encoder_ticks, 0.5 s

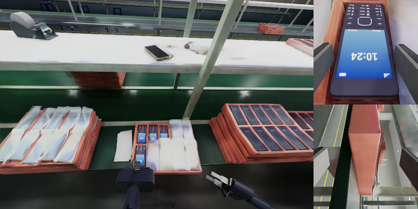R joints 96 -46 -156 -70 -145 55 93, 325 -311 22, 54 84 0, 0 0 100, 68. L joints 79 94 -27 -89 39 83 -78, 401 84 70, 75 -5 -66, -5 -100 2, 56. Camera 203 37 754, 67 -8 -74, -6 -100 5
3136,1528,275,1251,397,2673,3110,68,2950,3120,1738,1035,2496,2993,1164,56

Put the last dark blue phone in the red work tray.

3135,1527,278,1245,397,2673,3108,67,2939,3112,1748,1038,2484,2998,1156,51
